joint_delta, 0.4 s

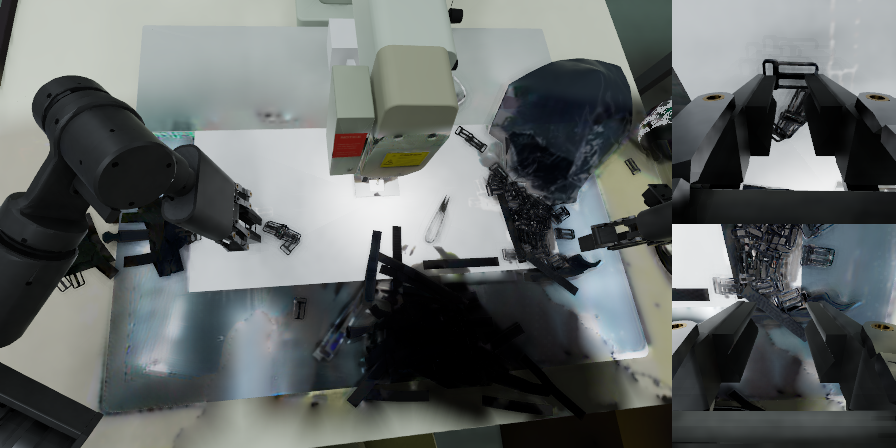R joints -47 55 79 -104 51 135 25, 406 -418 129, 3 1 -100, -2 -100 -1, 33. L joints -130 -100 128 -75 -32 102 -134, 483 126 39, -3 -29 -96, 100 -6 -1, 18. Camera 308 54 640, 28 -11 -95, -8 -99 9

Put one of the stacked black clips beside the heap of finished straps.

R502499501501500500499502 L421529467684451412648496
